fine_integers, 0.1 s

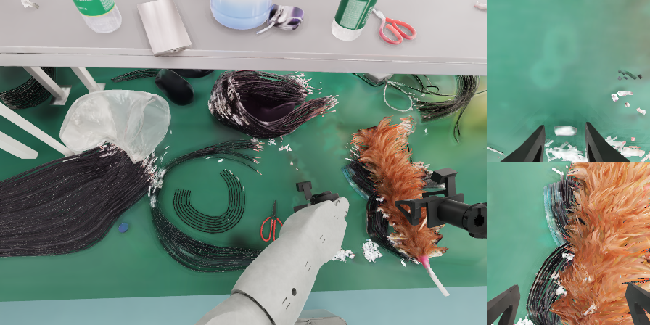R 589 -215 168, 52 11 -85, 21 -98 0, 89. L 576 58 14, 6 1 -100, 16 -99 0, 34. Base. Camera 450 295 758, 41 -5 -91, -4 -100 4
58906,-21482,16775,-29471,-3098,-8396,8874,57563,5783,1434,-31253,-2584,-919,3389,0,0,0

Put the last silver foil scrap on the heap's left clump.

58907,-21482,16775,-29466,-3071,-8412,8956,57582,5873,1296,-31259,-2627,-915,3422,-9,-2,-7
